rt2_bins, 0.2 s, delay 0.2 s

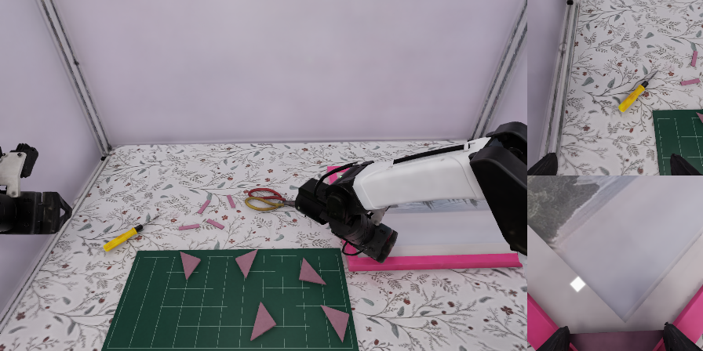R 324 -215 43, 41 -45 -79, -72 -70 2, 70. L 279 397 206, 69 -5 -72, -6 -100 1, 84. Camera -161 -6 635, 77 2 -64, -2 -100 -5

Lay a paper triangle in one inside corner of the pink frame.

0 128 128 125 128 128 127 77 128 128 128 128 128 128 24
